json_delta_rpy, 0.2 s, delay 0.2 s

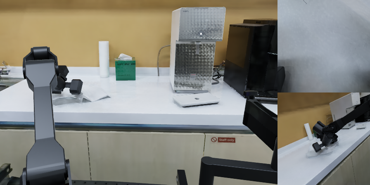R 620 179 24, 76 -15 -64, -17 -99 3, 86. Camera -340 -186 344, 95 4 -31, 5 -100 0

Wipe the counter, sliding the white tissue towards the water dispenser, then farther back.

{"arm": {"position": {"x": -21.3, "y": 0.6, "z": 33.2}, "rotation": {"roll": -0.1, "pitch": -0.3, "yaw": 3.0}}}
